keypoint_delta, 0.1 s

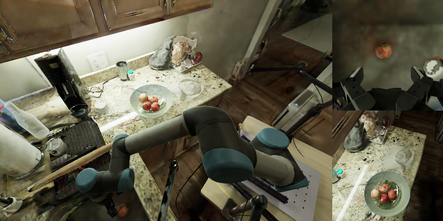R -258 859 127, 8 99 -12, 55 -14 -82, 85. Camera 832, 0 77 64, 100 0 0

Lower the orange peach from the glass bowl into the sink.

R500448499495500504500499497
